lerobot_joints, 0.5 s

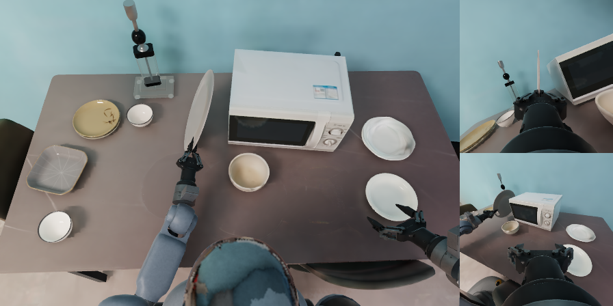R joints -129 51 108 121 51 -35 -51, 294 -454 254, 73 31 -60, 37 -93 -4, 103. L joints 62 -78 -10 -103 12 9 -14, 602 119 168, 99 -10 4, -8 -92 -38, 4. Camera 15 19 1121, 48 -3 -87, -2 -100 2
{"right_j1.pos": -129.2, "right_j2.pos": 51.0, "right_j3.pos": 107.8, "right_j4.pos": 121.4, "right_j5.pos": 50.7, "right_j6.pos": -35.2, "right_j7.pos": -51.3, "right_grip.pos": 100, "left_j1.pos": 62.0, "left_j2.pos": -77.5, "left_j3.pos": -10.1, "left_j4.pos": -103.1, "left_j5.pos": 11.5, "left_j6.pos": 8.7, "left_j7.pos": -13.9, "left_grip.pos": 4}

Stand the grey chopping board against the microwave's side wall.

{"right_j1.pos": -129.2, "right_j2.pos": 51.0, "right_j3.pos": 107.8, "right_j4.pos": 121.4, "right_j5.pos": 50.7, "right_j6.pos": -35.2, "right_j7.pos": -51.3, "right_grip.pos": 100, "left_j1.pos": 50.8, "left_j2.pos": -81.0, "left_j3.pos": -4.8, "left_j4.pos": -92.3, "left_j5.pos": 5.6, "left_j6.pos": 7.6, "left_j7.pos": -17.3, "left_grip.pos": 0}
